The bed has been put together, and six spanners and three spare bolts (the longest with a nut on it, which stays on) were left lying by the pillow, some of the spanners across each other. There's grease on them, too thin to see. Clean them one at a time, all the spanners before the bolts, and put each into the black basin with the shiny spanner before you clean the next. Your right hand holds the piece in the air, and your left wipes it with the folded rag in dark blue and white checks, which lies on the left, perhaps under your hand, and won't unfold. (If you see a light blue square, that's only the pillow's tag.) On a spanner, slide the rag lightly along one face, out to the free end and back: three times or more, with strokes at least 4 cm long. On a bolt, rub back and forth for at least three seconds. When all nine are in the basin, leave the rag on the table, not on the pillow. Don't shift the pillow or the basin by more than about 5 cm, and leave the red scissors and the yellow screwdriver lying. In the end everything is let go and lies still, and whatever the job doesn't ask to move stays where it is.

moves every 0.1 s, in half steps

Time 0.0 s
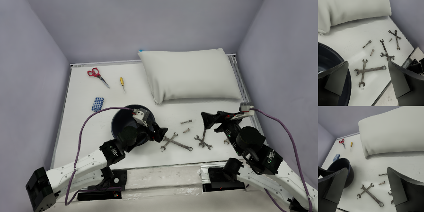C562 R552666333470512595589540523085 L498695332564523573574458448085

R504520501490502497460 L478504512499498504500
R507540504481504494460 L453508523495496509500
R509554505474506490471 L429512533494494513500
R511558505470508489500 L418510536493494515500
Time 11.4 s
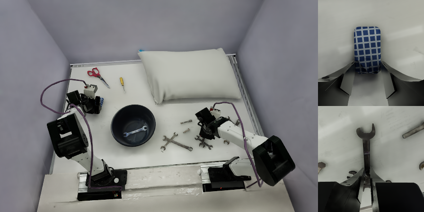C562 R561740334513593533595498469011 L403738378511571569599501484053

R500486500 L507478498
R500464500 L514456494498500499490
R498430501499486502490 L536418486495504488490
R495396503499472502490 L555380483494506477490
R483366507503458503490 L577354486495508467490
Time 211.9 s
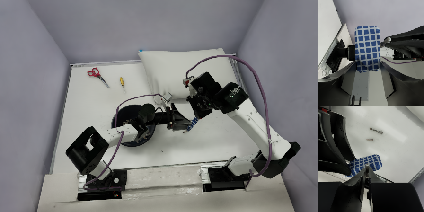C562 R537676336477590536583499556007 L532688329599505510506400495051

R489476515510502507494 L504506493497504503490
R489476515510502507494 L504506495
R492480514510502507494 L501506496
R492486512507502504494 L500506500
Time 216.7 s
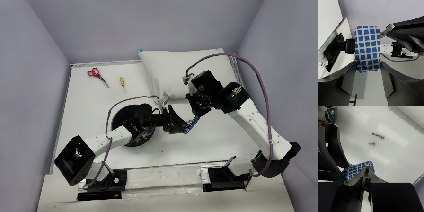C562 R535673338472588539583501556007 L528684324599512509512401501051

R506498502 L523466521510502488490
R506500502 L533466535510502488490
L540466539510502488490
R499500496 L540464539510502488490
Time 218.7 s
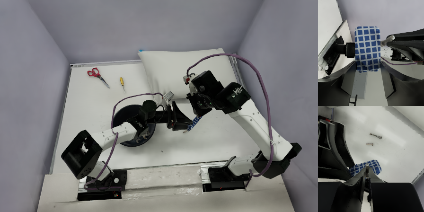C562 R536673338474588541583499555007 L533684328599512509512401501051

L538466539510502488490
R496500499 L538464541510502488490
R494500498 L514462515510502488490
R494500500 L490460491510500488490
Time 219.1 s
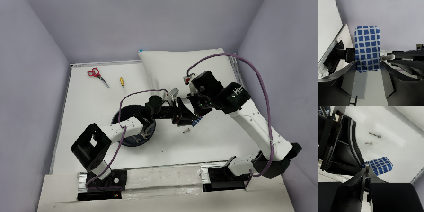C562 R537673338475588541583498555007 L538685333599512508512401501051

R494500500 L469460470510500488490
R494500500 L456460458510500488490
R497500503 L450460450510500488490
R501500504 L452462450510500488490
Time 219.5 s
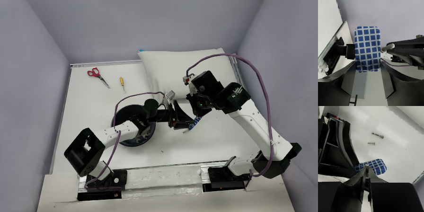C562 R535673337472588539582501557007 L533685328599512509512401501051

R503500505 L454464451510502488490
R503500505 L456464453509502490490
R503500505 L478466477507502490490
R505500504 L502468501507502490490
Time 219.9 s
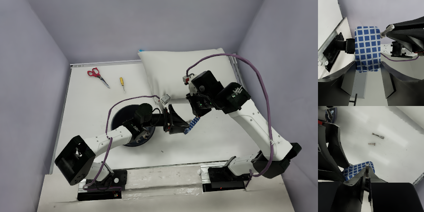C562 R535673337472588539583501556007 L528684324599512509512401501051

R505500504 L521468519510502488490
R505500504 L534468531510502488490
L540468539510502488490
L540466539510502488490
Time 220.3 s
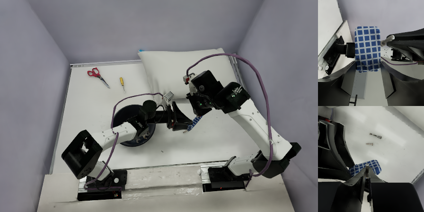C562 R536673338475588540583499555007 L533685328599512509512401501051

R497498497 L531480530510502488490
R495498496 L520490518510502488490
R495498496 L510500509510502488490
R495498496 L505502506507502492490
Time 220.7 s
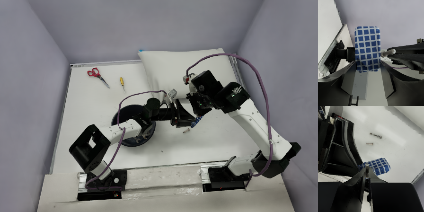C562 R536674338474588540583499556007 L536686332599510509510401499051

R497498497 L500506500504502493490
L497510497504502495490
L493514494
L492522491
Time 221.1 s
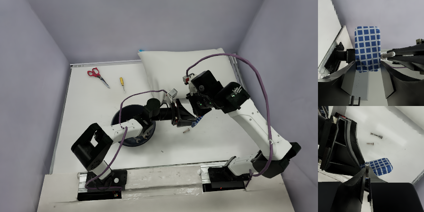C562 R536674338474588540583500556007 L537686332599507509507400496051

L489528488
L489530488
L490526491
L492520491
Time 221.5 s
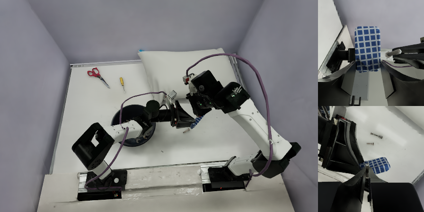C562 R536674338474588540583500556007 L536688332599507509507400496051

L493514494
L493514494
L493514494
L493514494
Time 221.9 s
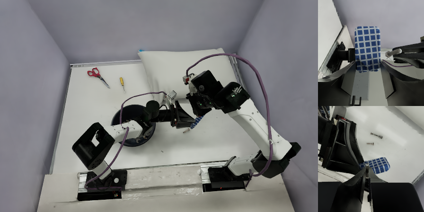C562 R536674338474588540583500556007 L536689332599506509506400496051

L493514494
L495508496
hold
hold
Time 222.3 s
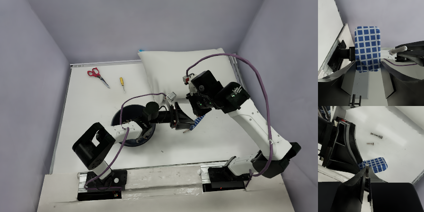C562 R536674338474588540583500556007 L536690331599507508507400496051

hold
hold
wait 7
L472504504500492500490
L444510506500484500490
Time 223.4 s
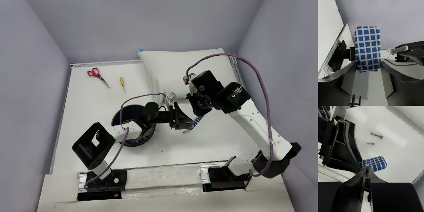C562 R536673338474588540583500556007 L535691331599507508507400497051

R485506500 L417508511500476500490
R471510498501496498494 L409486517506470495490
R461516499 L412470522511468493490
R468516503 L440472519511476493490
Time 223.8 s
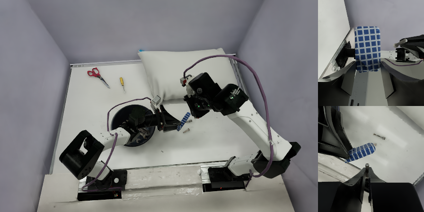C562 R533673336472587539581500558007 L521695332598510520510400500051

R456526508499498498494 L440482526508476494490
R441534507497496495494 L436488531506476495490
R425542505497492495494 L418492536505472497490
R438536506497494495494 L438482527505478497490
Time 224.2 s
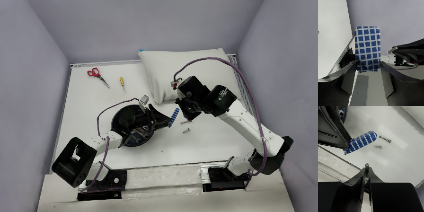C562 R524677335471588536578500563007 L508695337593508535508400500051

R435534508499496496494 L440480526507478498490
R431530506501496498494 L438488527502478499490
R417534504502494499494 L421500535500474500490
R429524506 L438500525498480501490
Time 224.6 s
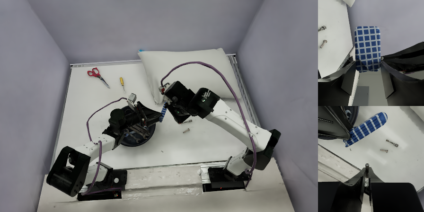C562 R514683333471590533574500567007 L497693342588506548507400499051

R428522510504496501494 L441498522499484502490
R426518511504496501494 L440498519498484501490
R414522509504494501494 L424502529498478501490
R429522506502494499494 L442504520498484501490
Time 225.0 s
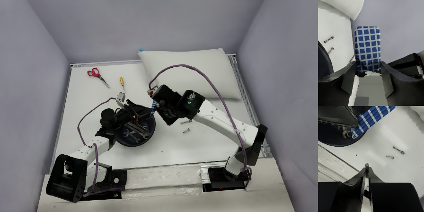C562 R503686332469590532571500570007 L486692348581506558507400500051

R430528504502494499494 L444502519498484501490
R429526506502494499494 L440502519498484501490
R415526506502492501494 L425502527498480501490
R431524506502494501494 L442502520500484500490
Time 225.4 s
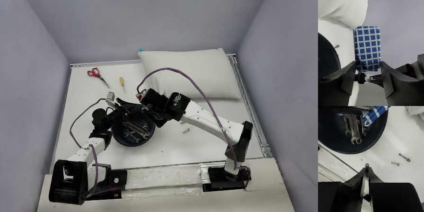C562 R495690332468590530568500573007 L476692352575506566507400501051

R430528502501494498494 L444502519499486502490
R429528501501492498494 L442502520499484502490
R414528501502490499494 L426498530500480500490
R437532500501492496494 L443498523500484500490
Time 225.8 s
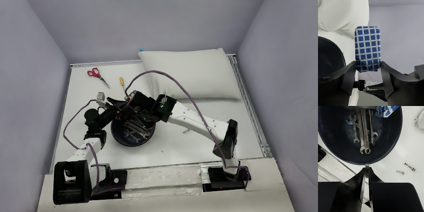C562 R481694331466589528564500577007 L464693357565506575506400503051

R441540495500492494494 L445498523502484501490
R440540497499492496494 L442496526502484501490
R425540498499490496494 L424496536502478501490
R446540498500492494494 L441492530502484501490
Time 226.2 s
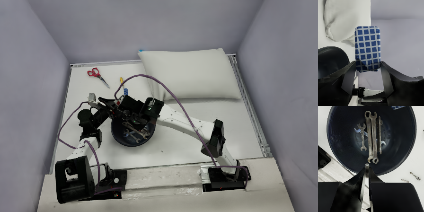C562 R472698331464589527561500579007 L455694360558507581506400505051

R454556492498490493494 L442484533506484502490
R466568490498488493494 L439476536507484504490
R454572494499486496494 L422472543509478505490
R457568497499486498494 L438470538509482505490
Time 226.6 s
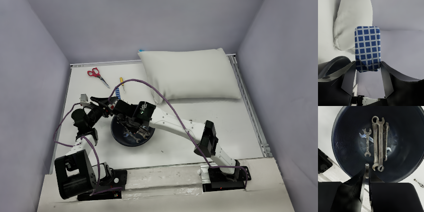C562 R465703330464589526558500581007 L444696364548509587505400508051

R462586495498490493494 L441472536509482505490
R468584496497492495494 L443474537509484505490
R470582497499494496494 L433474541509480505490
R480570498499494496494 L450474535509484505490
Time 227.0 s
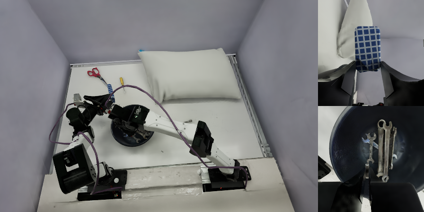C562 R461713329464590524556500583007 L436696367541509591504400508051

R486570498499496496494 L472472523509490505490
R490564497499496496494 L487470517509496505490
R492560500 L489470515509496505490
R490552499 L489472515509496505490
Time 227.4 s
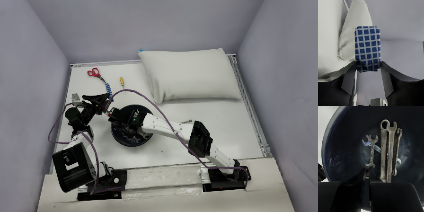C562 R459721329465590524555500583007 L433696369538509592504400508051

R492548498 L489472515509496505490
R494546498 L492476514507498504490
R497548497 L493486508
R499548498 L497498503
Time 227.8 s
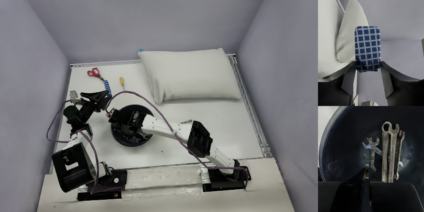C562 R458723329464590524555500583007 L432692370538506592506400504051

R499550498497498495494 L500504500
R499546498498498493494 L500506500
R499540498497498495514 L500504500
R501536496498496493512 L500504500
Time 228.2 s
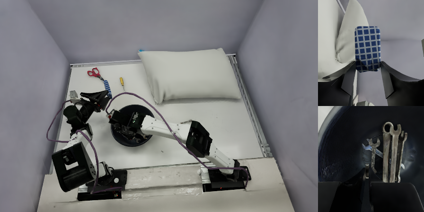C562 R458726329464590524555500583007 L432692370538506592506400504051

R501532496497496495510
R504530495497498495500
R504530495498498493500
R506530495498498493500
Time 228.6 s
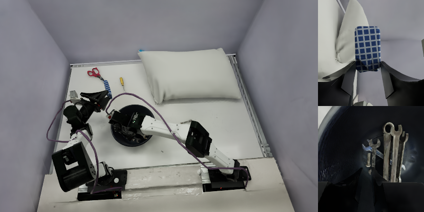C562 R458727329464590524555500583018 L432692371538506592506400504051

R504522495497498495500
R503510497
hold
R500496500
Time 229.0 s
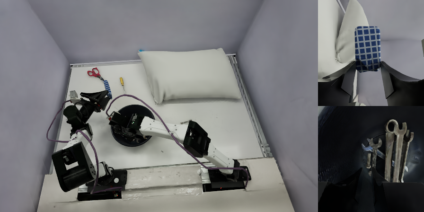C562 R458730328466591523555500584018 L432692370538506592506400504051

R500496500
R500496500
R499496502
R499496502
R499496502
R499496502
R499496502
R499496502
R500496500
R508466502
R517436507
R524408509500510500500
R528380511497522503500
R535372517496536507523
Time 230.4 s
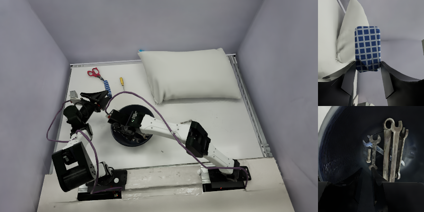C562 R459722328466591522556501583021 L432692370538506592506400505051

R548384521494550507523
R566402524493558504516
R571408528494562507500
R576414531493564504500
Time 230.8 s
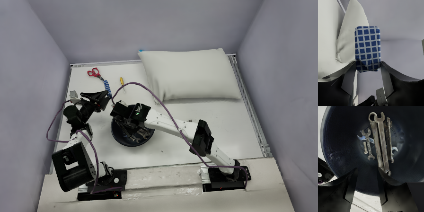C562 R464711331469592525573506568041 L432692370538506592506400505051

R580420533493566504500
R586440532490566499500
R588452533490566497500
R593462532489566495500
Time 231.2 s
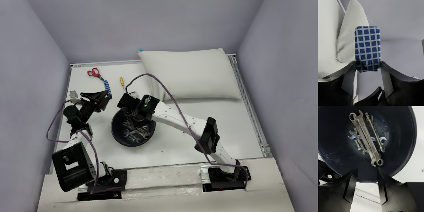C562 R473705335476593528589510545041 L432692370538506592506400505051

R597470531489564495500
R600478530489564495500
R600482530491564495500
R595480531492564498500
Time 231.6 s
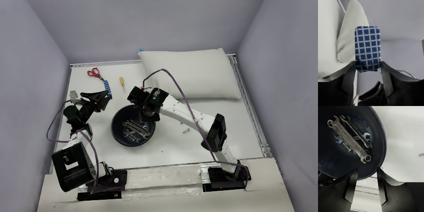C562 R485704340485595526598510519041 L432692370538506592506400505051

R591480530494564498500
R591482530494564498500
R592486528494564498500
R592490526494562498500
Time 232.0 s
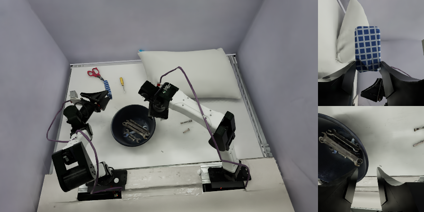C562 R497703345492597525599511490041 L432692370538506592506400505051

R593494524492562498500
R591498523492562498500
R590502521492562498500
R587510518492562498500
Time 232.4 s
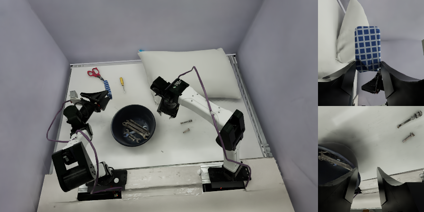C562 R509705349499598521593509463041 L432692370538506592506400505051

R583512515492562500500
R579514515491562502500
R574518516493562502500
R569522514493560502500
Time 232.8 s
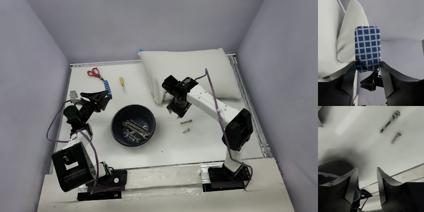C562 R519709351505599516581505441041 L432692370538506592506400505051

R565526511493560502500
R562530510493560504500
R562532510493560504500
R544518507495546503500
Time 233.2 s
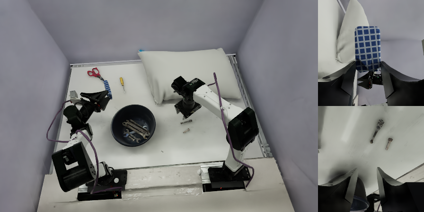C562 R529716353509599510562502422041 L432692370538506592506400505051

R536518507497542503500
R528518504498538501500
R532524499496538501500
R527516500496532501500
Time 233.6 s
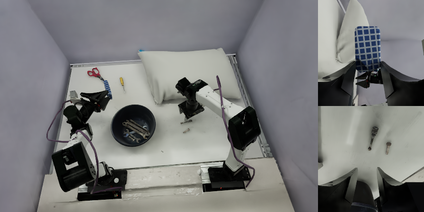C562 R534721354509599506547501412041 L432692370538506592506400505051

R521512500496528501500
R516510501498526501500
R516512496496524499500
R518516495494524498500
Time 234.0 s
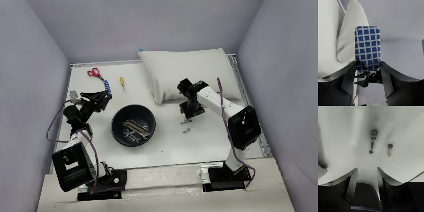C562 R535724355508600505538501408041 L432692370538506592506400505051

R518514495494522498500
R518516495494522498500
R519518493493522496500
R516512494493518496500
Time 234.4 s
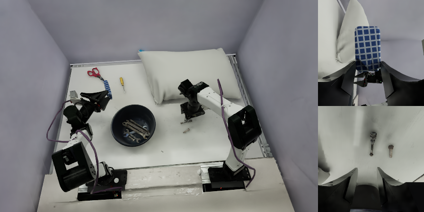C562 R535726356507600504532501405041 L432692370538506592506400505051

R514508494493514496500
R515508492493510496500
R515508492493508496500
R517508491493508496500
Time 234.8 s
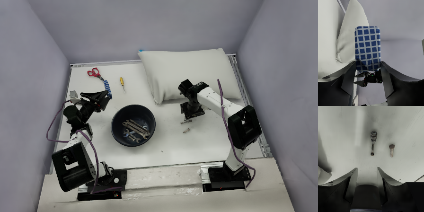C562 R535726356507600504530502405041 L432692370538506592506400505051

R517508491493508494500
R516508490493506494500
R512506489493504494500
R509504490495502496500
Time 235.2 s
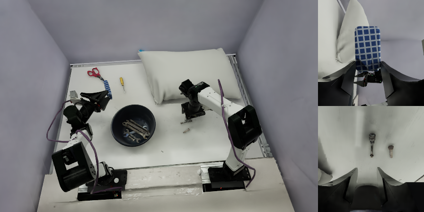C562 R536726356508600503527500404041 L432692370538506592506400505051

R509504492495500496500
R506504495
R503504497
hold
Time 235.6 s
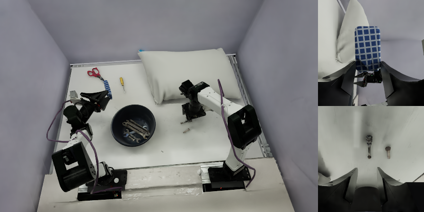C562 R537727355509600500526498404041 L432692370538506592506400505051

hold
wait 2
R504516499
R509536498
R509548498
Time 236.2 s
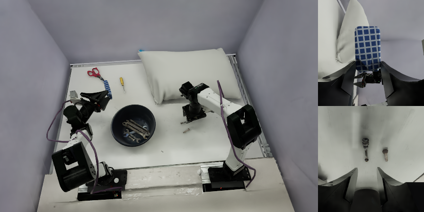C562 R538729353510599499526496404041 L432692370538506592506400505051

R503546509
R497538518508500502500
R494532519509500505500
R494522519509500505500
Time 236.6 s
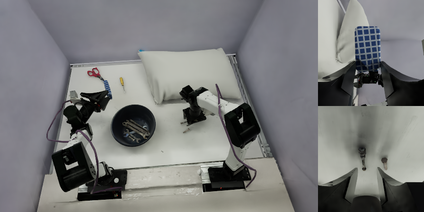C562 R540736352511599497526495404041 L432692370538507592506400505051

R495518517507500504500
R492516519508500502500
R493520515508498502500
R495522511506498502500
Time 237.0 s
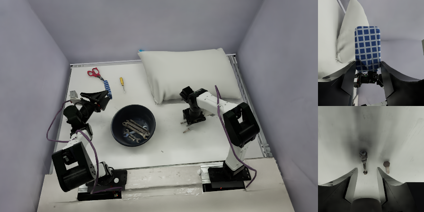C562 R540739352510599498525496403041 L432692370538506592506400505051

R495520511506498502500
R493512515506498502500
R493506515506498502500
R494502513506498502500
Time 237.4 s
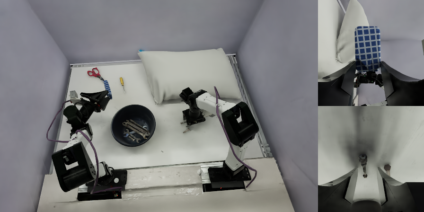C562 R540741353510599498525496403041 L432692370538506592506400505051

R495500511506498502500
R495500511506498502500
R495500511506498502500
R495500509
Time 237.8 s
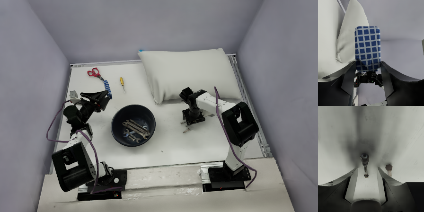C562 R539741353510600499526497403041 L432692370538507592506400505051

R498500506
hold
hold
hold
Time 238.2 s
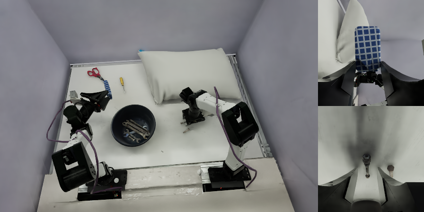C562 R539741354509600501526498404041 L432692370538507592506400505051

hold
R500498500500500500460
R500498500500500500460
R500498500500500500474
